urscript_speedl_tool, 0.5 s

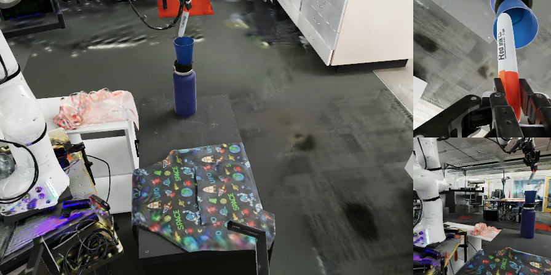R -73 497 1248, 26 94 21, -71 4 71, 20. Camera 952, 0 66 75, 100 1 0

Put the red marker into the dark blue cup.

speedl(in_tool([-0.014, 0.014, 0.018, -0.01, -0.02, 0.02]), a=5)
rq_move(254)
